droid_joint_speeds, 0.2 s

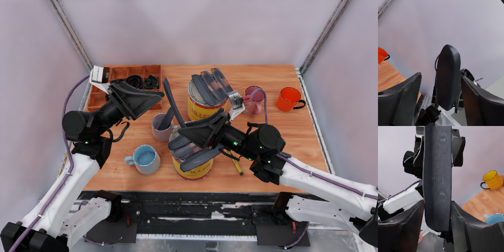R joints 56 60 41 37 -11 47, 162 34 368, 37 88 30, 74 -9 -67, 36. L joints -13 53 41 44 43 -74, 227 107 421, 45 -80 39, -70 -4 71, 59. Camera -118 12 854, 51 2 -86, 2 -100 -2

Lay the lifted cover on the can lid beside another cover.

[-0.43, -0.16, -0.07, -0.38, -0.28, -0.13, 1.00, 0.04, 0.06, -0.06, -0.23, 0.08, 0.56, 0.32]
